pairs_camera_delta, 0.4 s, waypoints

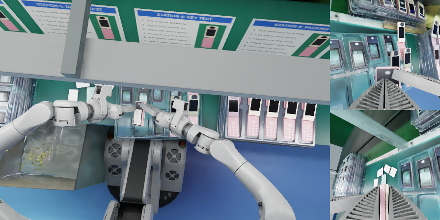R -88 -18 1145, -72 -38 58, 60 7 80, 16. L -135 -9 1134, 58 -5 81, 81 11 -57, 0. Camera 1328, 0 -15 -99

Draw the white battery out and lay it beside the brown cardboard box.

R: rotation rx=+0.0 ry=+0.1 rz=+0.0 grip=-16 | L: position x=-2 y=+5 z=-6 rotation rx=+0.0 ry=+0.0 rz=+0.2
